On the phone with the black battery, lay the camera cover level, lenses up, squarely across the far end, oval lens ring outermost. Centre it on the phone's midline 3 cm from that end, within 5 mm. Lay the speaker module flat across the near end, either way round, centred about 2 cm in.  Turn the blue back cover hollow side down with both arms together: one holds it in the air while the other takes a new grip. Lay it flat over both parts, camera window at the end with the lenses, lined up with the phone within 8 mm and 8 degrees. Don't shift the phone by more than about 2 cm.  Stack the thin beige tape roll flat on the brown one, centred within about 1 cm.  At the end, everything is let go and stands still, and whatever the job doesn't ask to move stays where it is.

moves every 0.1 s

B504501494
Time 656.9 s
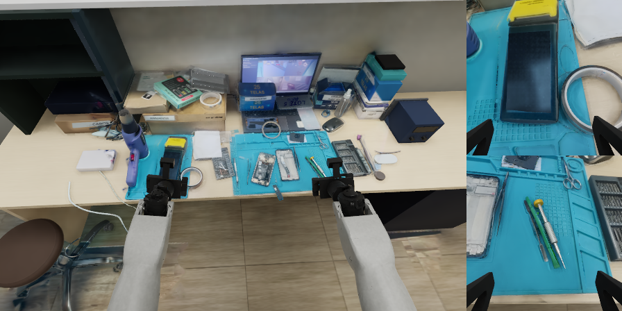C554 R585687361506562578599485504089e580654209 L441687360493562578599514497089e449654210 E500553

R499496501 B508502488
R499496501 B511503484
R498497501 B514504482
R498497501 B515504481
R499497501 B515504481
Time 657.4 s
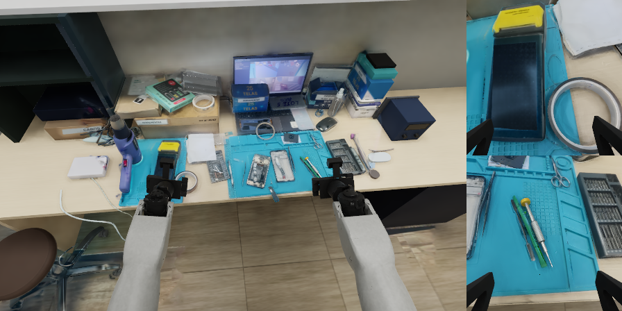C554 R582685362507562578599485503089e576652211 L438686363494563578599514496090e444652212 E500553

R499498501 B516504481
B516504481
B516504482
B515504482
B515505482
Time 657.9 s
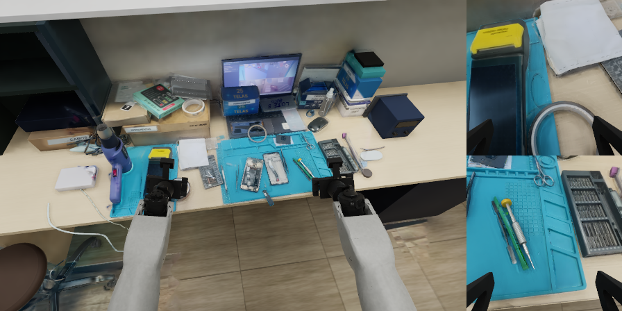C554 R592684362507562578599485503089e585651211 L447684363494563578599514496090e453651212 E500553

B515505481
B515505481
B516504481
B516504481
B516504482
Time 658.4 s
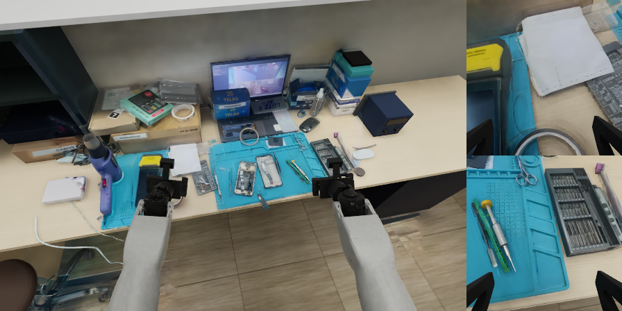C554 R586684359507562578599485504089e580651208 L442684359493563578599514497090e448651208 E500553

B515504482
B515505481
B515505481
B515505481
B516504481
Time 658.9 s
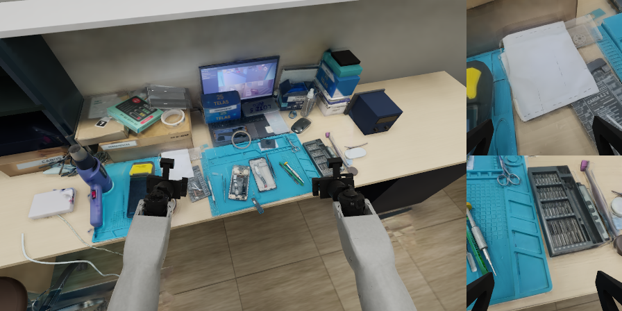C554 R587686361506562578599485504089e582653210 L443687361493563578599514497090e450653210 E500553

B516504482
B516504482
B515504481
B515504481
B515505481
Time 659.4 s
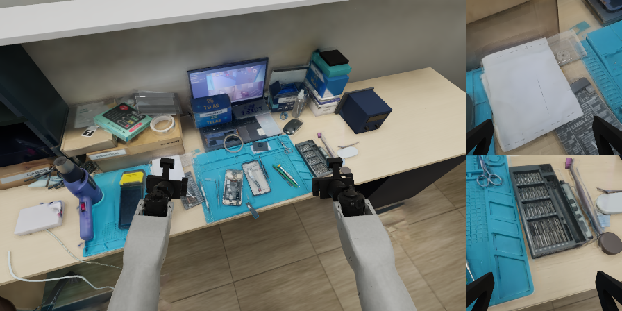C554 R587685361507562578599485504089e581652210 L443686361494563578599514497090e449652210 E500553

B515505481
B515505482
B515505482
B515504482
B515504481
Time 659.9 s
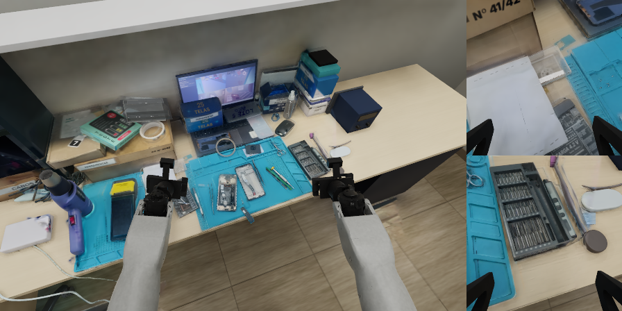C553 R590685361507562578599485504089e584652210 L446686361494563578599514497090e452652210 E500553

B516504481
B516504481
B516504481
B516504482
B515503482
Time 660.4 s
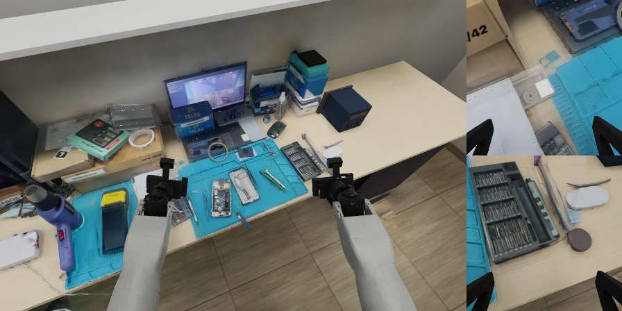C555 R590687357506562578599485504089e585653206 L446687357493563578599514497090e453653206 E500553

B516503481
B516503481
B516503481
B516503481
B516503482
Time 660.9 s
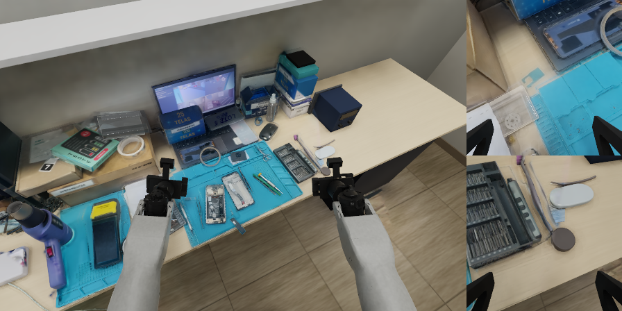C554 R587686359507562578599485504089e581652208 L443686359493563578599514497090e450652208 E500553

B515503482
B515503482
B515503481
B516503481
B516504481
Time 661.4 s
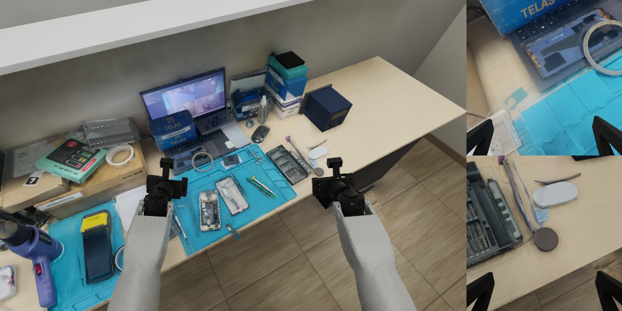C554 R587686354507562578599485503089e580653203 L443687356494563578599514496090e448653204 E500553

B516504481
B516504481
B516503482
B512502487
B508501493
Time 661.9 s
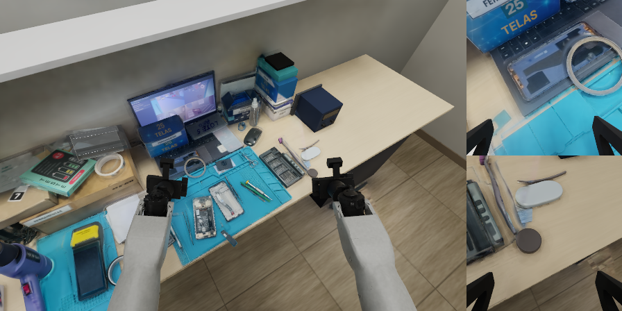C555 R586692358508562578599485502089e577659206 L442693361495563578599514495090e445659209 E500553

hold
hold
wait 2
L501499501e499500501
L506497504501501499500e498500503
L512495509501503499500e495499507
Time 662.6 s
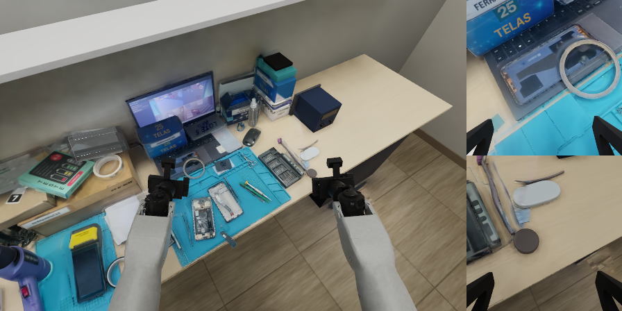C554 R587685356508562578599485503089e579652205 L445686358496563578599513494090e447652208 E500553

L516491515502504499500e491499513
L519487520503504499500e487498517
L522485522503505498500e485497520
L525485523503506498500e483496522
L526484524503507499500e481495525
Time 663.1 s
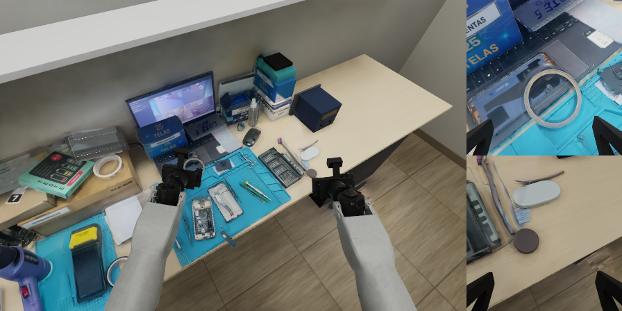C554 R587685356508562578599485503089e579652205 L457681366505560580599510486090e442651214 E500553

L527484523502507499500e479493527
L526485522502507499500e477492528
L524486521502507500500e475490530
L522489519501506500500e474488530
L519492518500506500500e473486531
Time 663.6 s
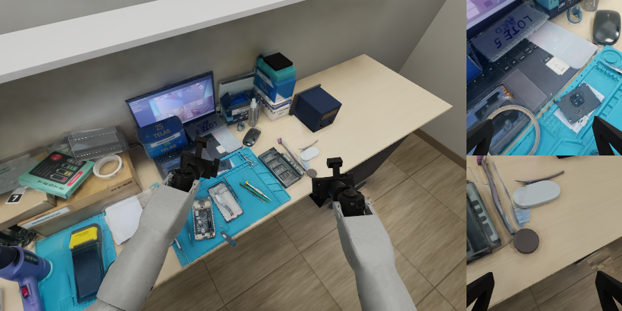C554 R587685356508562578599485503089e579652205 L476676375519559579596506472090e431646229 E500553

L514493517499506501500e473484531
L507496515499505502500e472482530
L501499513499504503500e471480529
L496503511498503504500e471479527
L489504510497502504500e472477526
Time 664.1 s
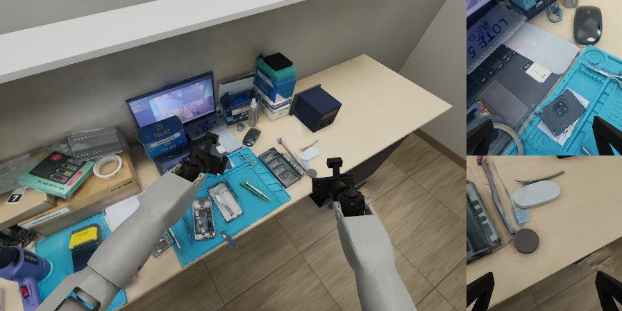C554 R587685356508562578599485503089e579652205 L482679378525563573593507463090e418638242 E500553

L483504510497501504500e472476524
L476505510497499504500e472475522
L472507509496498505500e474475520
L469507507496498505500e475476517
L466506507497497505500e476476515
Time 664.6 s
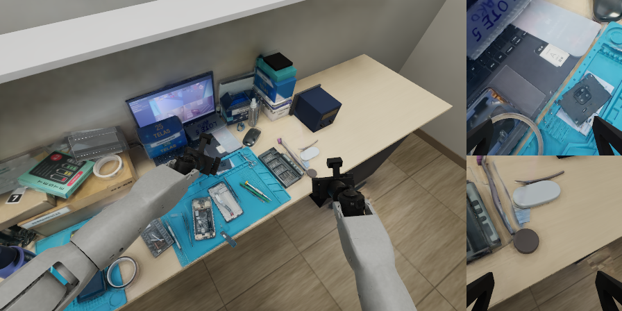C554 R587685356508562578599485503089e579652205 L474685380520571568592510463090e406627252 E500553

L463506506497496505500e477477513
L462505505497496505500e480478510
L463503506498496504500e482480508
L466502505498496504500e484482507
L469502503498497503500e487484505
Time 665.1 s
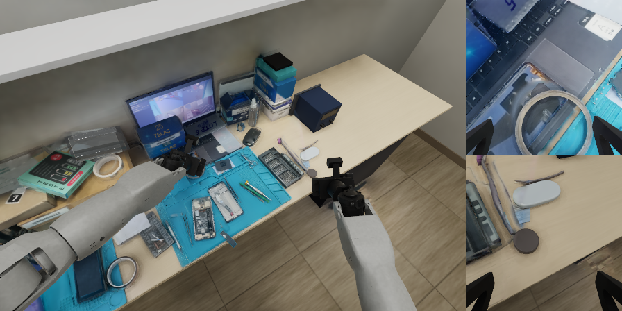C554 R587685356508562578599485503089e579652205 L458690380511576564593514467090e397618257 E500553

L475500503499497502500e489487504
L480499503499497502500e492491503
L488499502e496494502
L495498502e498497501
L497499501
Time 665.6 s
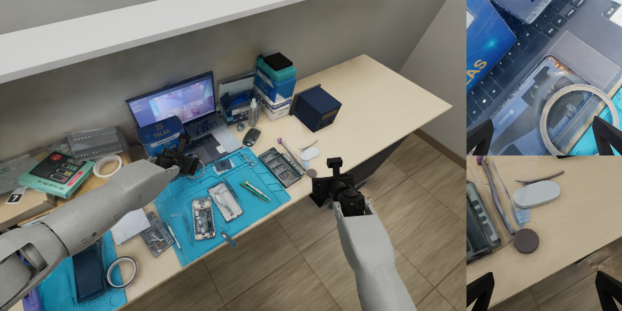C554 R587685356508562578599485503089e579652205 L452690381508577564594515470090e395614258 E500553

hold
L498500500
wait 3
R497499501e501500501
R488495505501498501500e502500504
R472489511502495503500e505499508
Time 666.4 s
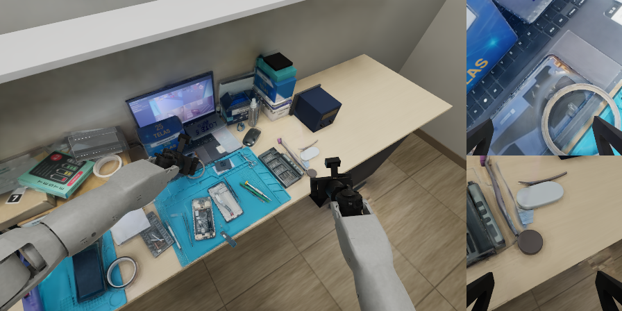C554 R583685357506562578599486504089e580652206 L452690381508577564594516470090e394614258 E500553

R460482516503493504500e508499514
R450476519504492504500e510498518
R443472518505490504500e512498521
R434471515504488505500e514497523
R431472510503488505500e516495525
